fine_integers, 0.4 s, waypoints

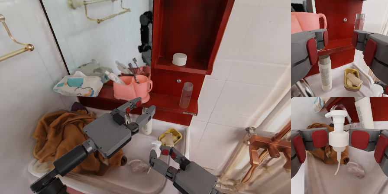R 421 -49 -120, 71 69 -14, 58 -68 -45, 11. L 530 -11 59, 73 -68 0, -68 -73 -4, 66. Base. Camera 75 -1 475, 78 -1 -63, -1 -100 0
42074,-4926,-11964,-19025,-2886,-13561,1107,53014,-1123,5902,17788,-7421,18050,6624,0,0,0

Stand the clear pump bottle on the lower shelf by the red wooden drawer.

42063,-4901,-11977,-19023,-2894,-13558,9,53014,-1124,5902,17790,-7403,18055,6585,271,1137,338
